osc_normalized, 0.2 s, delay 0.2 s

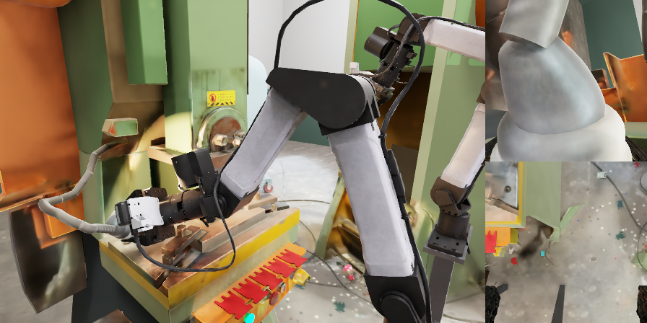R 271 -270 310, 47 1 -88, 1 -100 -1, 94. L 489 390 110, 77 55 -33, 47 -14 87, 63. Camera -42 617 384, 65 -71 -26, -74 -67 0

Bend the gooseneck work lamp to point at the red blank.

[0.000, 0.000, 0.000, 0.000, 0.000, 0.000, -1.00, -0.018, -0.023, 0.021, -0.085, 0.089, 0.051, 0.02]
